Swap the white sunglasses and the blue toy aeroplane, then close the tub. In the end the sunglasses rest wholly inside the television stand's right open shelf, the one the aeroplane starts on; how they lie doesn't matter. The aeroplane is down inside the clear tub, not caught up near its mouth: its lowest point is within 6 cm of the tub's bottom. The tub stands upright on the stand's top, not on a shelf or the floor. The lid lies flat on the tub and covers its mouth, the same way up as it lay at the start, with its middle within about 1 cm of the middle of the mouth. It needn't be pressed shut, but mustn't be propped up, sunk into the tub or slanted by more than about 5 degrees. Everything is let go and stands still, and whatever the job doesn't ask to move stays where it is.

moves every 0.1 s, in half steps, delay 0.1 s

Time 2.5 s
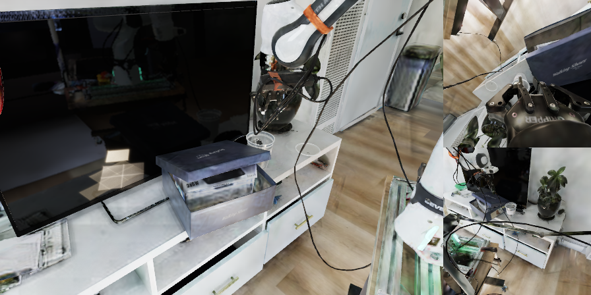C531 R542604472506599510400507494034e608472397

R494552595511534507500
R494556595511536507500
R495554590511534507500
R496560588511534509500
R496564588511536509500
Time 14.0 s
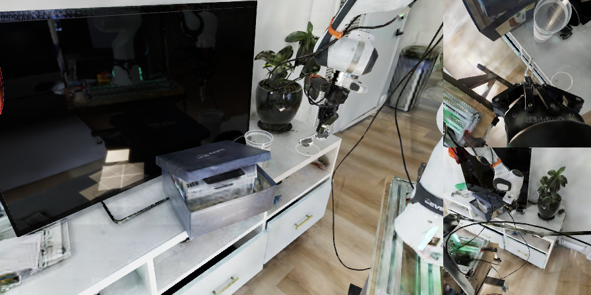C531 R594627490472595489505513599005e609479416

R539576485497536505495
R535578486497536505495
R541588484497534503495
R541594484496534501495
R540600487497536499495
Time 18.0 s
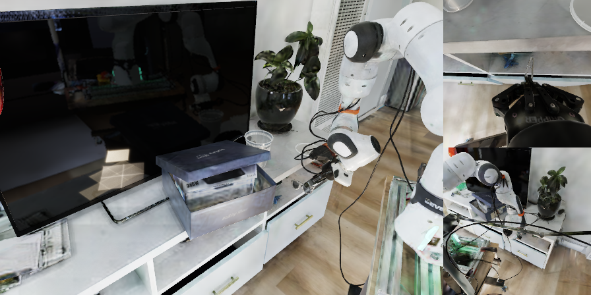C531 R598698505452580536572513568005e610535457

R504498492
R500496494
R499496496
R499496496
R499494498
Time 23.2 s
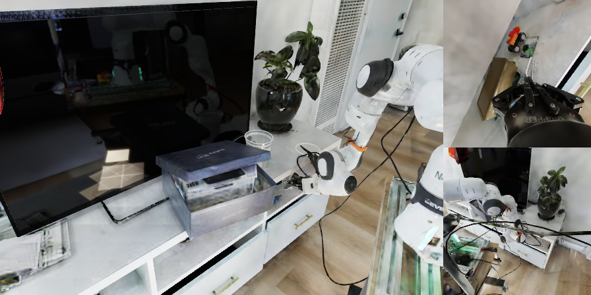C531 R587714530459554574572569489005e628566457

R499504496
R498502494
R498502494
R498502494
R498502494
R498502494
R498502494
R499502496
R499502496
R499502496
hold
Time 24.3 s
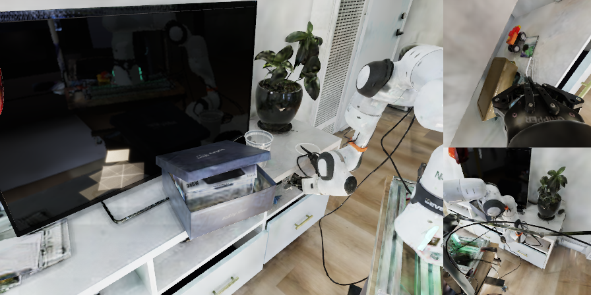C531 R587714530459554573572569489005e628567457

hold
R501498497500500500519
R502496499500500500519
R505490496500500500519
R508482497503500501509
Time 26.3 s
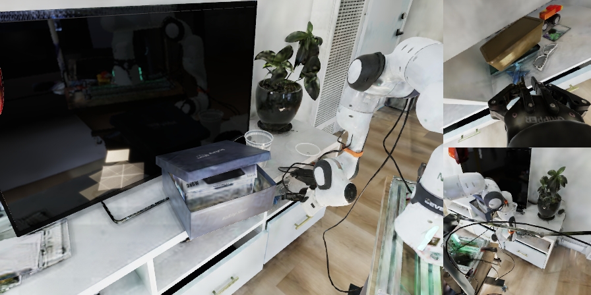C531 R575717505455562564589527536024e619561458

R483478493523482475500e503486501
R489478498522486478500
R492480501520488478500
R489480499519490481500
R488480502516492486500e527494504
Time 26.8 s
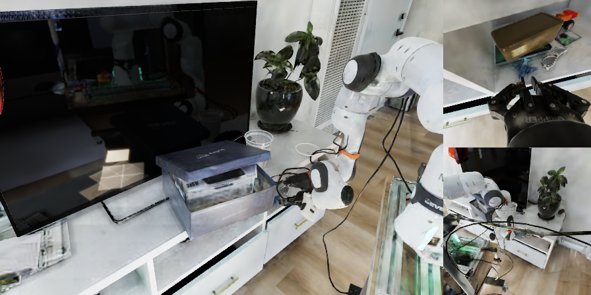C531 R572718501455563563587512549024e616561458

R486480503515492489500e530496502
R491482503515494489500
R494484502514494487500
R497486503513496487500
R496486506511498490500e535500503
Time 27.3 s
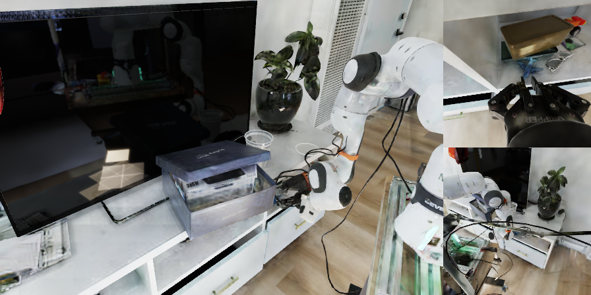C531 R569718499455563563583505555024e616561458

R499486509510502492500e535500503
R502486512509504495500
R506486513507506496500
R507486515508506497500
R504486513508504497500
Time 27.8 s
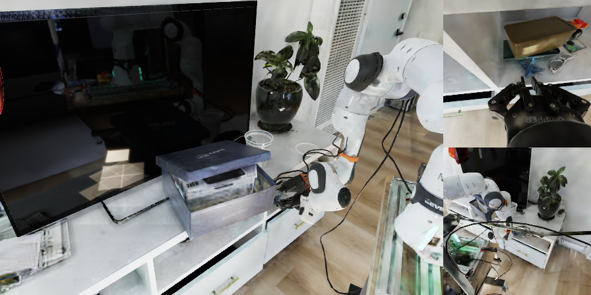C531 R569718499455563563583503556024e618562458

R504486511508504497500
R505490509505502496500
R504492505
R501494502
R498496501
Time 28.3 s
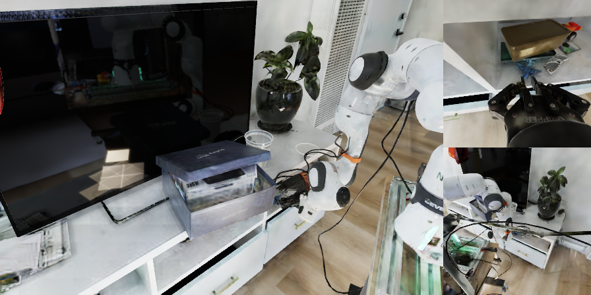C531 R570717500457563565584500554024e621562458

R496496499
hold
hold
hold
hold
R492508513503498503515
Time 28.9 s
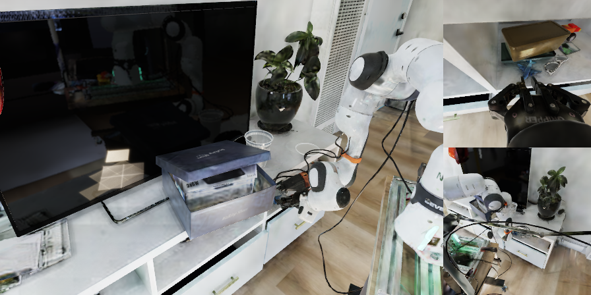C531 R569716500457562566584500554024e621562458

R486514522506498504515
R482522529506498504512
R485526524506498504500e510542492
R484532522504498505500e514550491
R485534518504498505500
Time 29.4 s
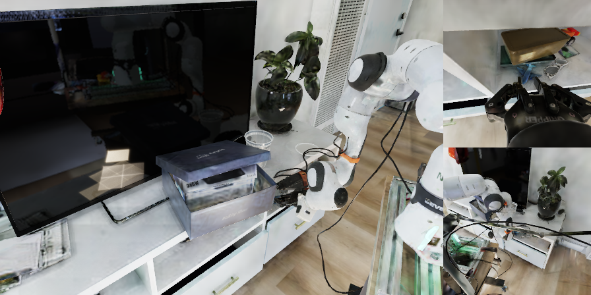C531 R567716504457560568584499554039e620563458

R487534517504498505500
R489532518504498505500
R490532520504498505500
R490530520504498505500e526552489
R491528516504498505500e528548489
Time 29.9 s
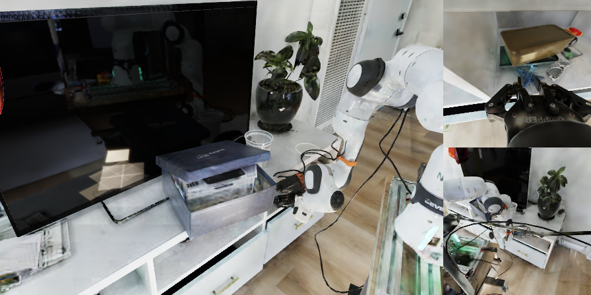C531 R565719506456557569584499554039e620567457

R495526510
R502524506
R504520505
R501518504
R501516504
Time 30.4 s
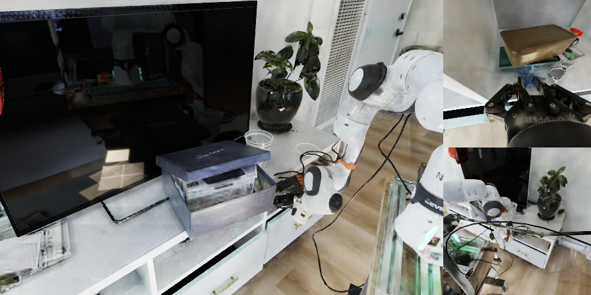C531 R564720507455555570584500554039e622571456

R501514502
R500508500
R497504499
hold
R497496499
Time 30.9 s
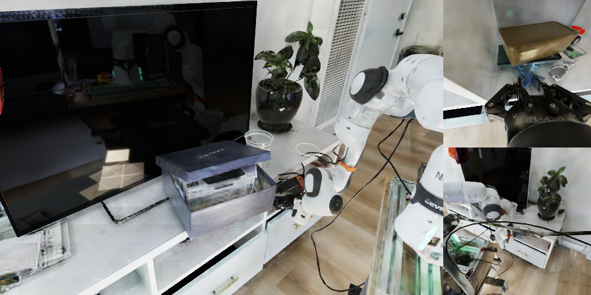C531 R565722508455556570584500554039e624573456

R499496498
hold
hold
hold
hold
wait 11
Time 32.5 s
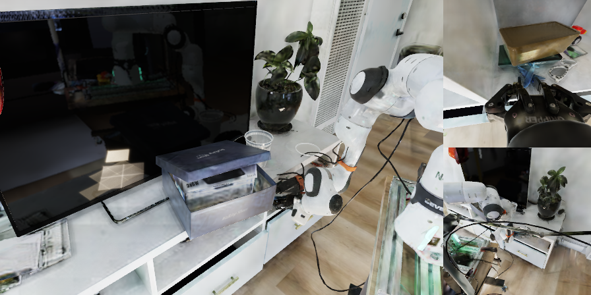C531 R565722507455556569584500555039e623573456

hold
hold
hold
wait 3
R501502502500500500460
R501500502500500500460
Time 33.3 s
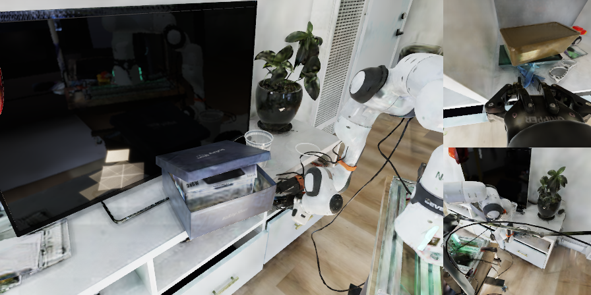C531 R565722507454556569583500555036e623572456

R501500502500500500463
R499500503500500500473
R498502501500500500483
R498502501500500500484
R500502500500500500484
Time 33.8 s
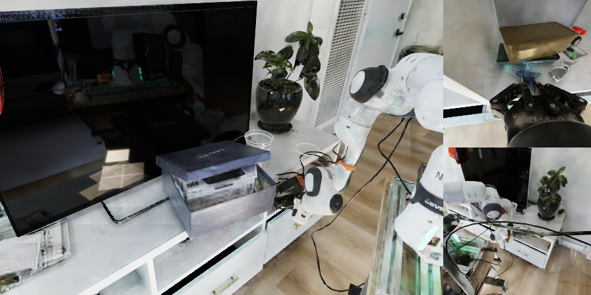C531 R564722507454556569583500555016e624572456

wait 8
R514488491
R526474478
R543456464494498500490
R555438452490494501490
R557422451479484501490
R555414452468476500490
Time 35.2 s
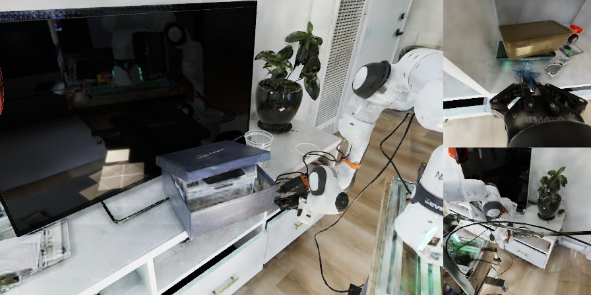C531 R571719503453559566582501557016e626565457

R552410453460470499490
R548406454457468498490
R545402451457466498490
R539402447457466498490
R537396441460466494490
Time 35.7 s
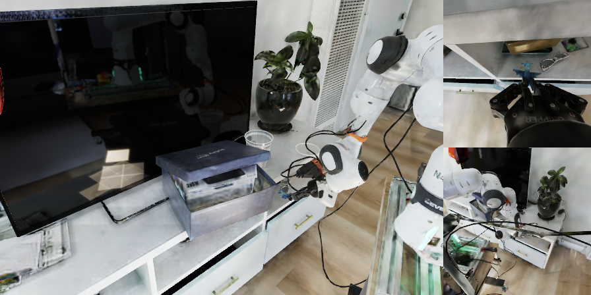C531 R581706496445575537569515570016e633547458

R538392439462464494490
R540378436464462493490
R538366432466460493490
R535348433471458489490
R529334431474456486490
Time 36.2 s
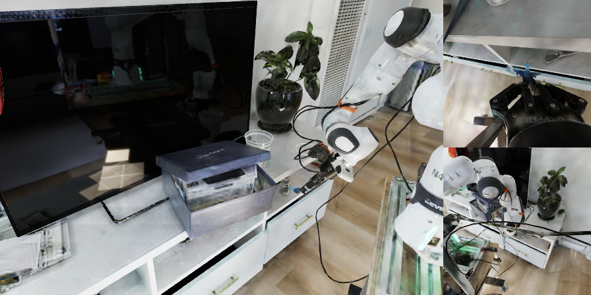C531 R590689490445583507553528580016e635528455

R516368440482468489490
R502362444487466487490
R495358449490460484490
R488348460494454483490
R482334470499452479490
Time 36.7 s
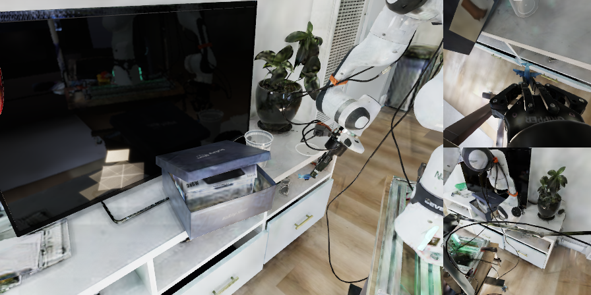C531 R593666486456589491537527589016e624504444

R473328477506452479490
R472330480508452478490
R474338479509452478490
R477348480509452478490
R471370484509452478490
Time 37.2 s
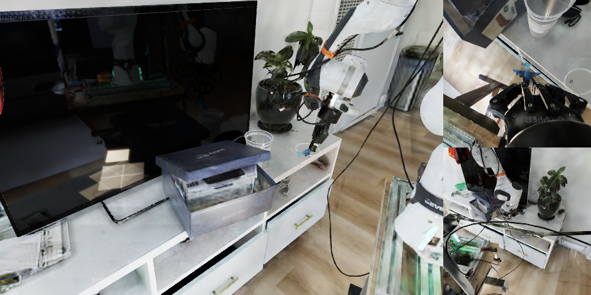C531 R587637490474596489513515598016e613485426

R466388488509452476490
R458414495510452473490
R451436504509454472490
R441458513509454472490
R434474524509456470490
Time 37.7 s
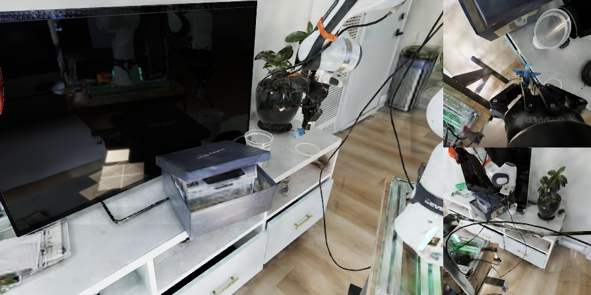C531 R577619493491600495487504599016e610477413

R456490519505468477490
R454504526504470475490
R452516533506468473490
R462522532504472475490
R449526536506470475490
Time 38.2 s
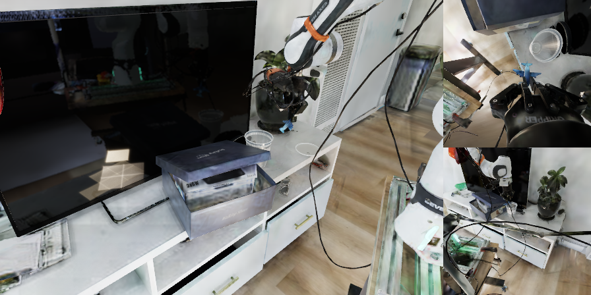C531 R564615497504600503468498595016e605478412

R442528541507468472490
R454526539506472473490
R451526537506472473490
R460526537504474475490
R466524537504476475490
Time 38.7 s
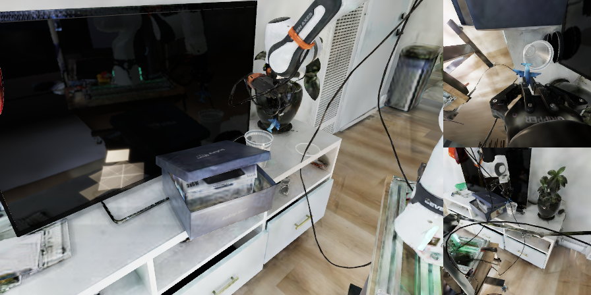C531 R553617502514598512453496588016e598482415

R471524533503480478490
R484522527502484480490
R489522525501486483490
R494520521501488483490
R498518520501488483490
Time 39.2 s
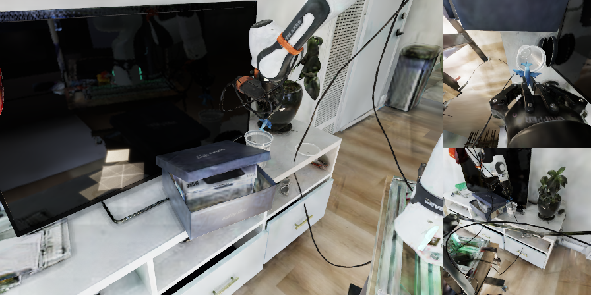C531 R546618506519597517445496584016e593486417

R498518518501490483490
R497518516499490484490
R497520516499490484490
R499520515499490485490
R504520511500492487490
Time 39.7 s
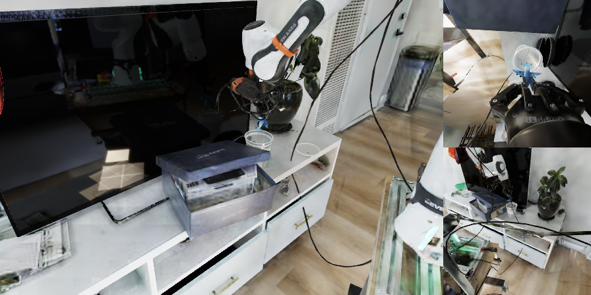C531 R543618508521596520442496581016e590488418

R510520509498494488490
R513518506498496488490
R515516508496496489490
R515516506496496489490
R515516506497496491490
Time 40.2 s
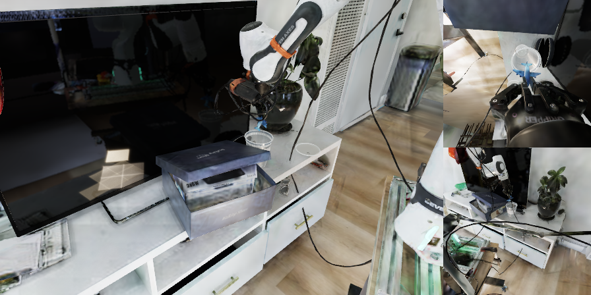C531 R543618508523595520441497581016e589489419

R510516505497496492490
R508514504498496494490
R505508503
hold
hold
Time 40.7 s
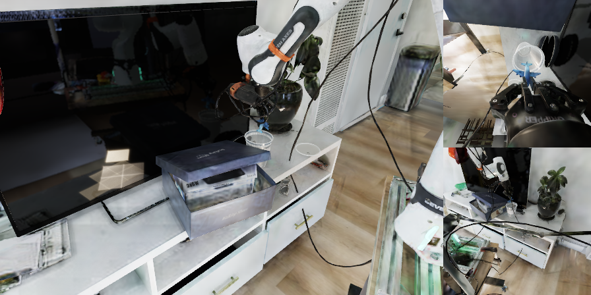C531 R544621509526594520440500580016e588490420

R500494500
R502496499
R501496497
R503498497
R501498497
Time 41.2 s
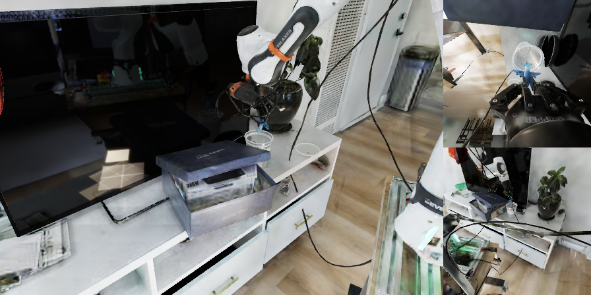C531 R544621509526594520439500579016e588490420

R501498496
R501498496
R501498496
R501498496
R492518503
R487540511
R486566513
R483590518
